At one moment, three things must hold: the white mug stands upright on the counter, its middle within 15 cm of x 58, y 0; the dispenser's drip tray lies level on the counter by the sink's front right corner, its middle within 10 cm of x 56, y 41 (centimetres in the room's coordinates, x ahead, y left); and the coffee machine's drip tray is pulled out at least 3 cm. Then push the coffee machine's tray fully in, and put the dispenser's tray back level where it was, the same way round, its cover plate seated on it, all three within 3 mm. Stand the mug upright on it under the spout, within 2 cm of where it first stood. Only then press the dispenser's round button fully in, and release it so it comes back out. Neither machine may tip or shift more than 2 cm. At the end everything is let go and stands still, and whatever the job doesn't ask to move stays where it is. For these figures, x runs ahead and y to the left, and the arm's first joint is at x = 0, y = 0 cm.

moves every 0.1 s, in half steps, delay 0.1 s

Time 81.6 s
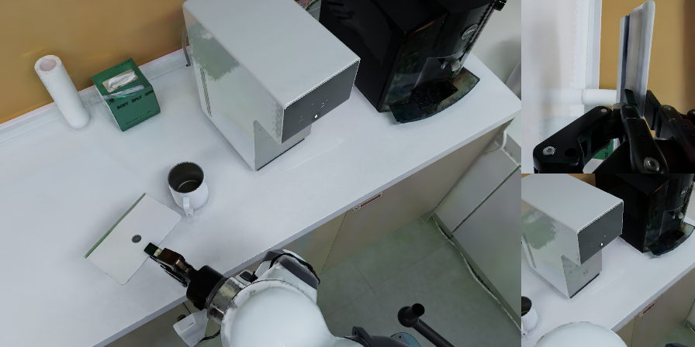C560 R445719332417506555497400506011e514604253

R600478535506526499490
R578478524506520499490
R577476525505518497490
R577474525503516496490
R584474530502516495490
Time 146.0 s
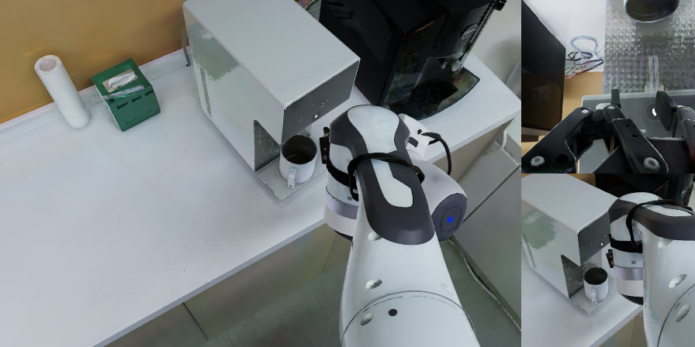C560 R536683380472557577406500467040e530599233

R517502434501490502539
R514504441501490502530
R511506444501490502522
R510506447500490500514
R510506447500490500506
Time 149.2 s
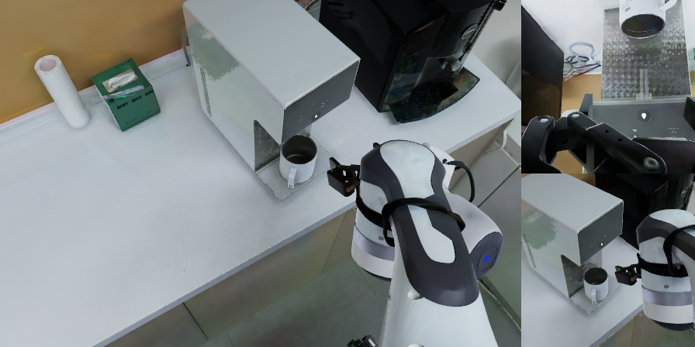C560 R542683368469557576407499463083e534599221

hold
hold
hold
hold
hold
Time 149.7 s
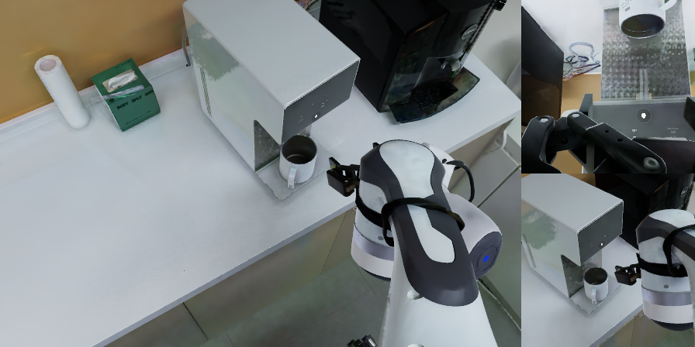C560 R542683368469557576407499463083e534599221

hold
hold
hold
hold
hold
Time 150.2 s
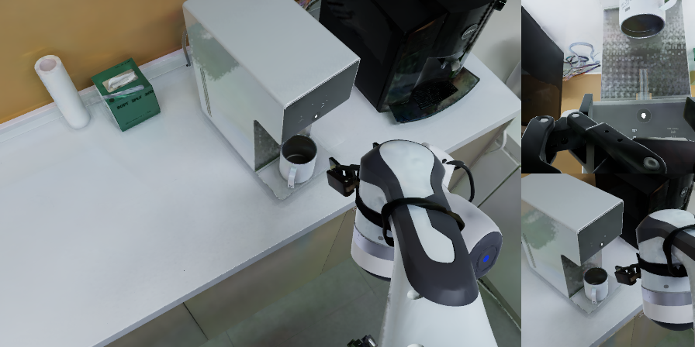C560 R542683368469557576407499463083e534599221

done
